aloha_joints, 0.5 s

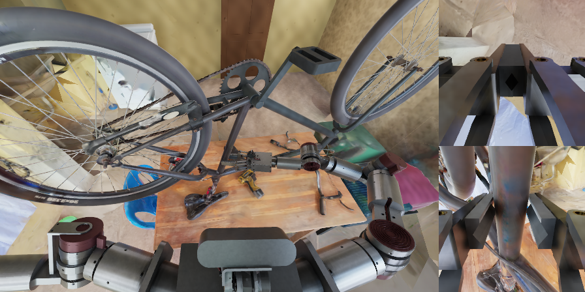R joints -19 42 28 -110 87 24 7, 390 8 382, 23 95 -21, 94 -27 -19, 31. L joints 36 -23 -61 -25 90 -102 -66, 189 931 345, 37 11 -92, -72 -59 -36, 0. Camera -60 46 1019, 64 -1 -77, -1 -100 1
[0.620, -0.401, -1.072, -0.440, 1.572, -1.786, -1.146, 0.00, -0.334, 0.738, 0.483, -1.923, 1.527, 0.424, 0.122, 0.38]

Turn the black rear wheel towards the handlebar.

[0.608, -0.416, -1.071, -0.424, 1.585, -1.802, -1.147, 0.00, -0.334, 0.738, 0.483, -1.923, 1.527, 0.424, 0.122, 0.24]
